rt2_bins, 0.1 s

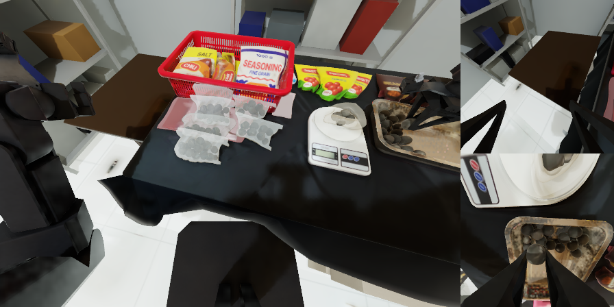R 481 -449 94, -1 1 -100, 96 -28 -1, 27. L 497 421 147, 75 38 -54, 34 -92 -18, 99. Base. Camera 217 25 380, 51 0 -86, 1 -100 0

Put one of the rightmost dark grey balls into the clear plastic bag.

0 133 139 129 128 128 129 188 128 128 128 128 128 128 3 128 128 128
